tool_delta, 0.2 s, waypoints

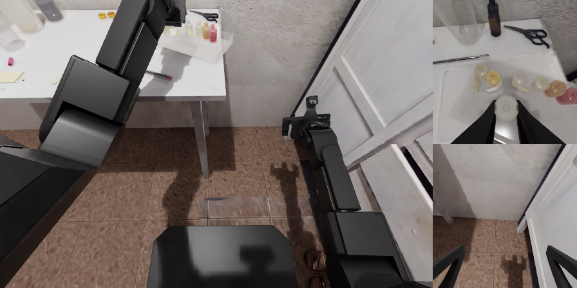R 300 500 400, 9 51 85, 99 -16 -1, 99. L -120 250 564, 7 66 74, 99 0 -10, 24. Base. Camera 321, 0 86 51, 100 0 0

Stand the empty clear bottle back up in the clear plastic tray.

R499500500500500500500 L496498507500502500486 B500500500
